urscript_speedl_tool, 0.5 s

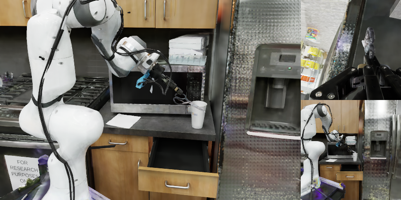R 134 357 1079, 77 60 -22, 11 21 97, 7. Camera 608, 0 35 94, 100 0 0

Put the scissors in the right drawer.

speedl(in_tool([0.080, -0.057, 0.061, 0.10, 0.06, -0.03]), a=5)
rq_move(254)
